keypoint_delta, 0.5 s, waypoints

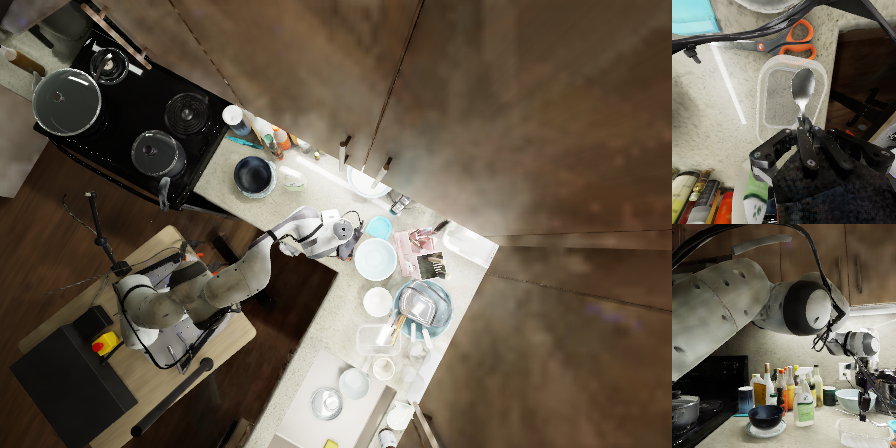R -50 1302 22, -22 98 -5, -56 -16 -82, 9. Camera 1555, 0 100 6, 100 0 0

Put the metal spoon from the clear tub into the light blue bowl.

R491492494485496496495498510
